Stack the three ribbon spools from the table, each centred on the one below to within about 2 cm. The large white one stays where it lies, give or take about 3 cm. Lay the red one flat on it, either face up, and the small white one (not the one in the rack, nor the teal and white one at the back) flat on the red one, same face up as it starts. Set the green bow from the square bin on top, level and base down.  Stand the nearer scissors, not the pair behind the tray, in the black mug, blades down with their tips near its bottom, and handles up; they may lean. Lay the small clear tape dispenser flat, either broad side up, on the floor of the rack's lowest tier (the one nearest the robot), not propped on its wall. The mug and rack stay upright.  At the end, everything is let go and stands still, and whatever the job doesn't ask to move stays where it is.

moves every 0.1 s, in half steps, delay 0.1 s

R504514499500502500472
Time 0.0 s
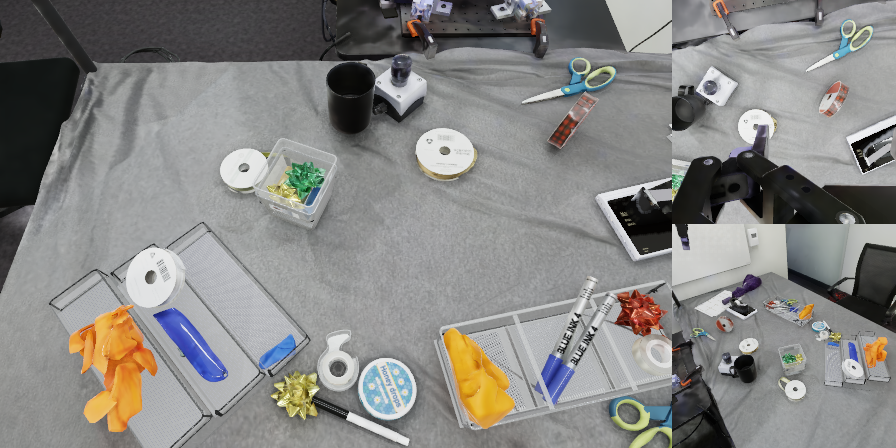C563 R575538384507598519598498478088e572476491

R508526497498504501472
R520564490495512504475
R532596486494518505485
R547634483491526509495
R555660484490530507500
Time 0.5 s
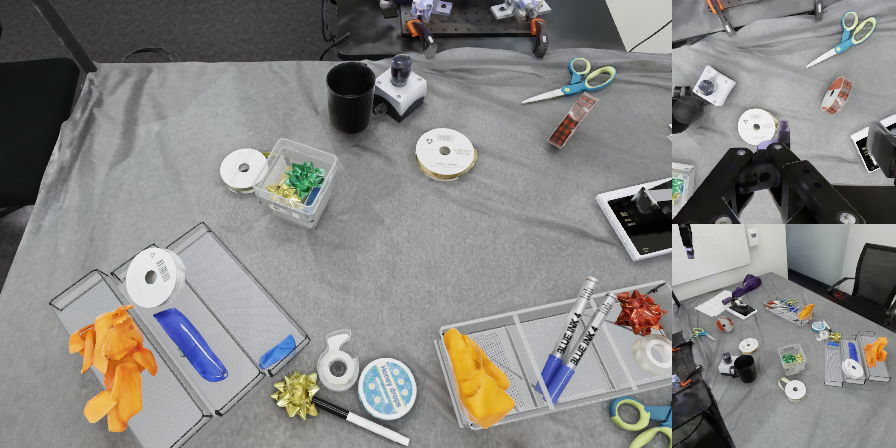C563 R577547383505598517597499474061e573476490

R560674484490534507500
R559680486489534505500
R558680485489534505500
R555680484489534505500
R555678484489534505500
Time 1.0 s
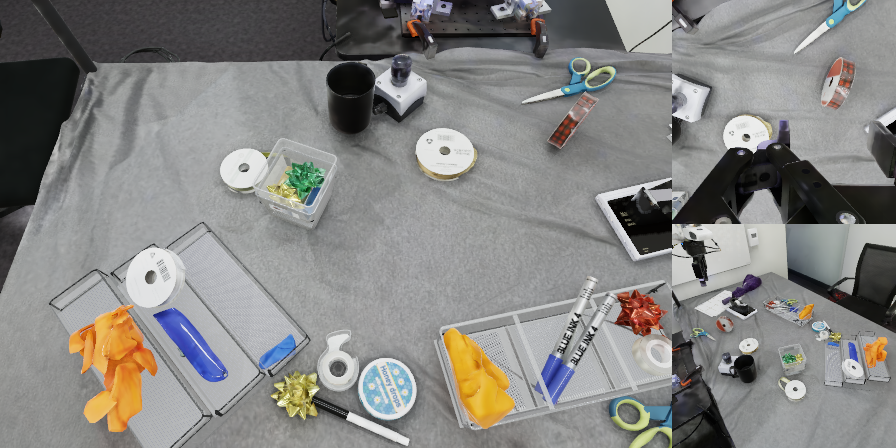C563 R587579379502599510590502457061e575475486

R554678483490534503500
R553676481490532503500
R551674482491532501500
R544654483494528502500
R536634481494524502500
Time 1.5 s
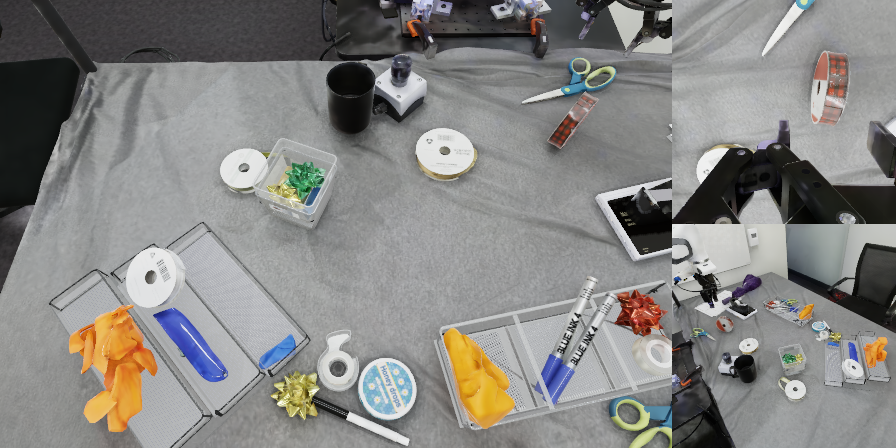C563 R597612377501600503580501440061e577475468

R524598482494516502500
R517570483496512501500
R509538486497508502500
R505514486498506501500
R502500486
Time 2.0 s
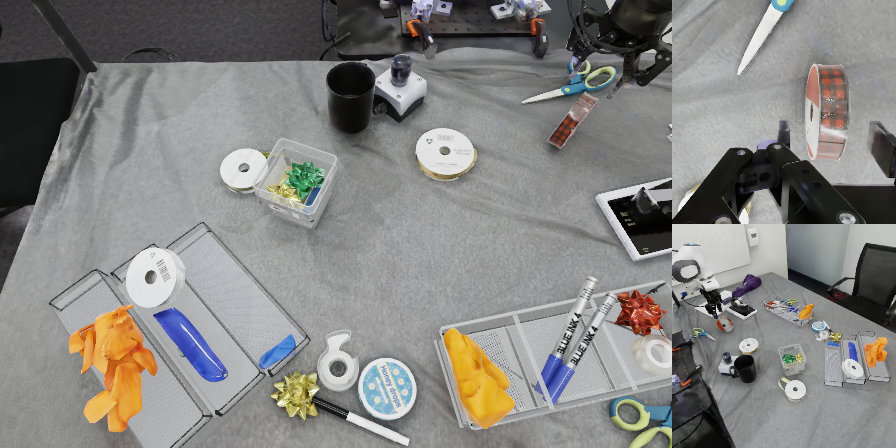C563 R601628376500600502575501434061e577478451

R501496487
R500496490
R499498491
R500498493
R498500494
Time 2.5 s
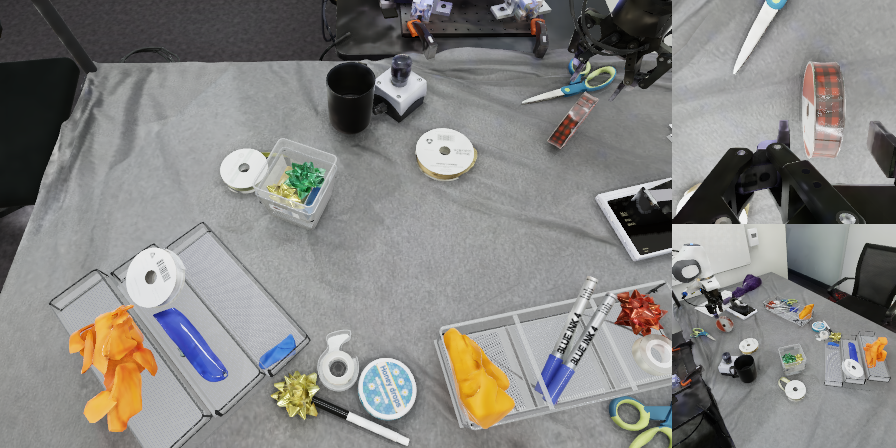C563 R601628375500600501574501433061e577478450

hold
hold
hold
hold
hold
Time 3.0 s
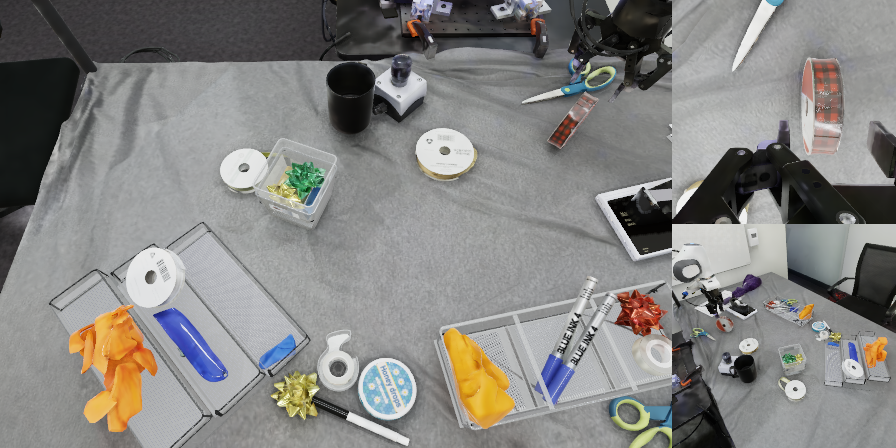C563 R601628374500600501574501432061e577478450

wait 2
R500508500
R499518498500498500500
R498536497499496498500
R496552495
R494552495500496500500
R492548496
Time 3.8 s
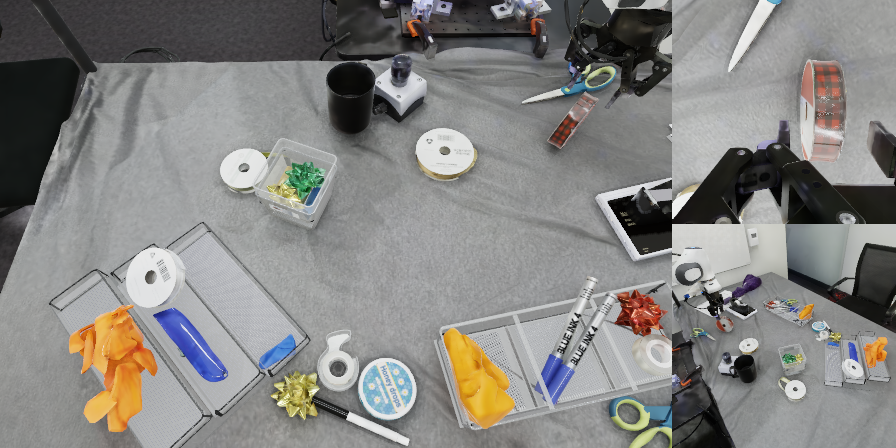C563 R601632374500600500575500434061e577479446

R494532495500498500460
R495516494500500500460
R498506494500500500460
R496500495498500501460
R495498496498500501463
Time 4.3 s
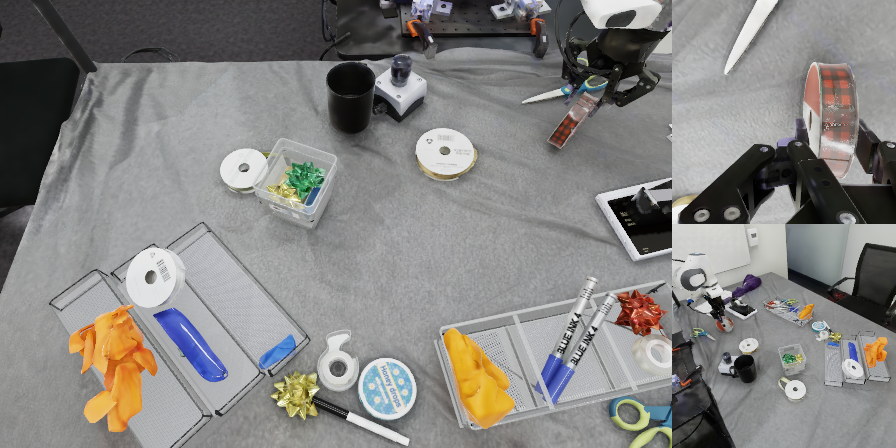C563 R601637374500600501576501435033e576482440

R496500498498500501472
R494500499498500501474
R497500500500500500474
R498500501500500500474
hold
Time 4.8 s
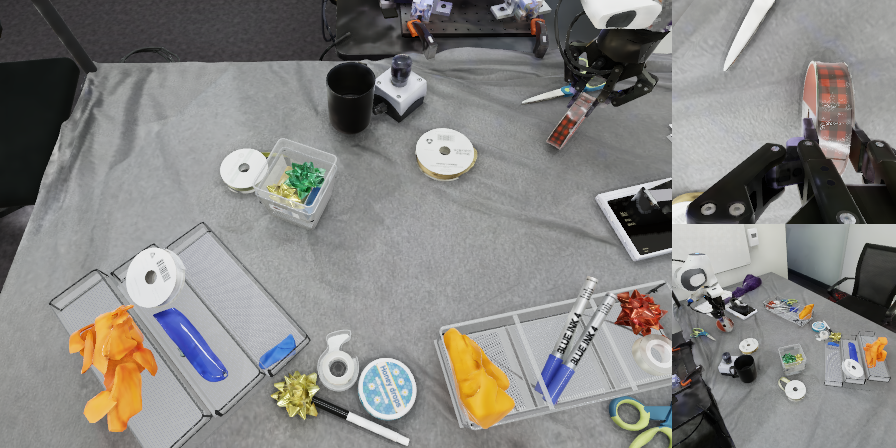C563 R600637373500600501576501435027e576482440

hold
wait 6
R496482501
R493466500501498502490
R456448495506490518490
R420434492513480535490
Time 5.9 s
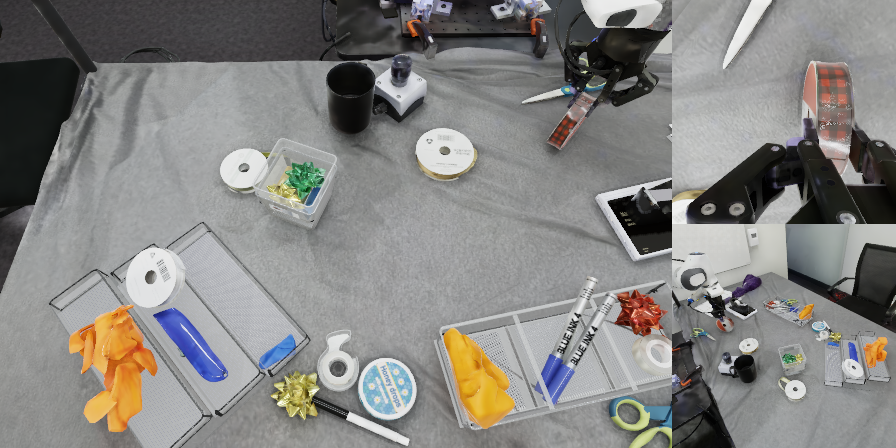C563 R600636373499600500576501435027e576481441

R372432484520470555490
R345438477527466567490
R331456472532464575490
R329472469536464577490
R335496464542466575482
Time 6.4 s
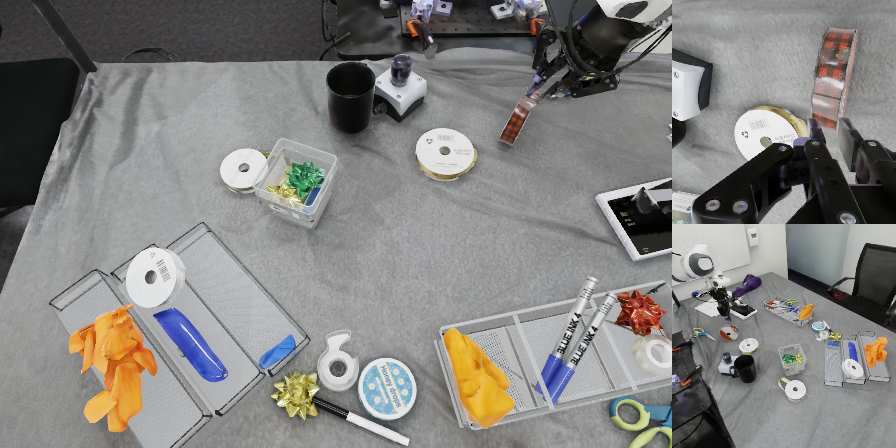C563 R574627371464593510581536453015e575481443

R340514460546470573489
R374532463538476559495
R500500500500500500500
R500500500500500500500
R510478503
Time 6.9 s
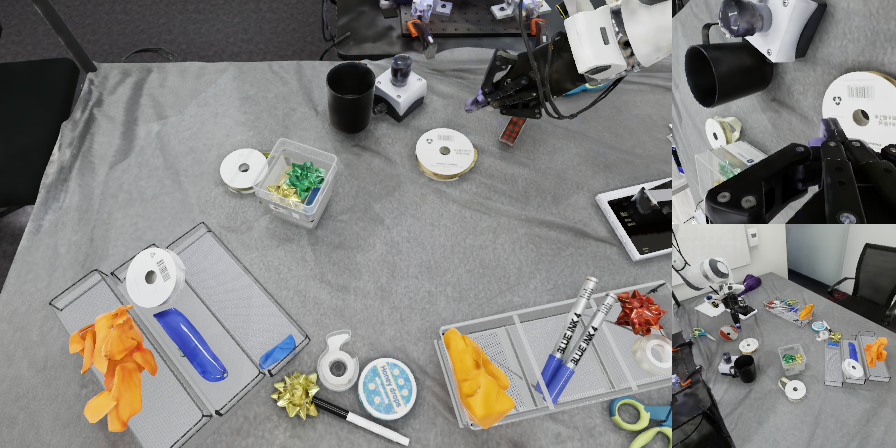C563 R551630368436575519570567473000e575488429

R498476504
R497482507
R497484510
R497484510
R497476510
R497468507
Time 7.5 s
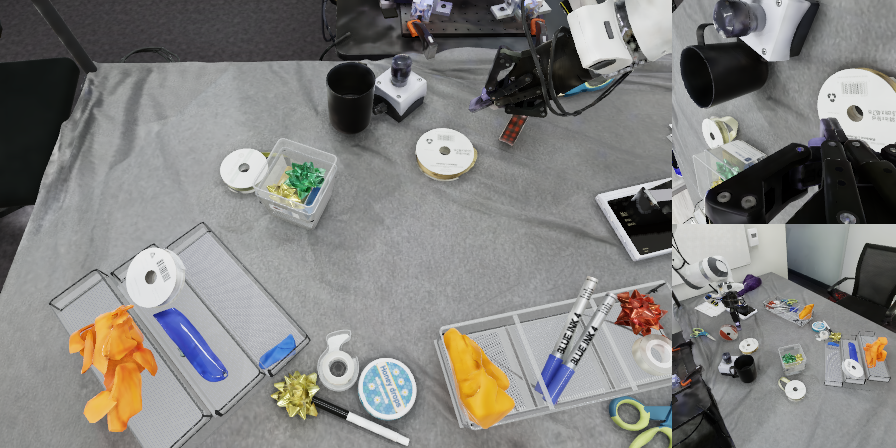C563 R552628367437575518570566472000e575487431

R506456508499500498500
R514448509498500494500
R531450519493502480500
R547456528489506468500
R569472537482510449540
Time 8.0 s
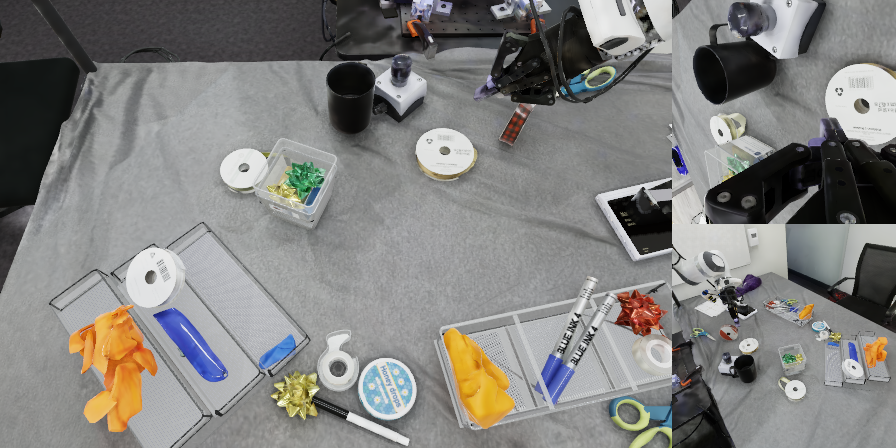C563 R553622368439577516571563469000e575483437

R585484542476512436540
R595498549471516427540
R600506553471518422540
R590520549474518430539
R577530541475516439530
